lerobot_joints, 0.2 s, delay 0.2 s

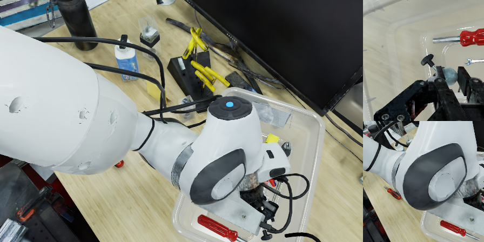R joints 3 26 -29 -123 -23 151 -14, 509 -313 86, -7 -43 -90, -16 90 -41, 24. Camera 309 -282 813, 33 32 -89, 69 -72 0
{"j1.pos": 3.0, "j2.pos": 26.3, "j3.pos": -29.1, "j4.pos": -123.1, "j5.pos": -22.8, "j6.pos": 150.8, "j7.pos": -13.6, "grip.pos": 28}

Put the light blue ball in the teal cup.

{"j1.pos": 12.8, "j2.pos": 10.6, "j3.pos": -30.0, "j4.pos": -128.2, "j5.pos": -25.2, "j6.pos": 136.4, "j7.pos": -1.7, "grip.pos": 0}
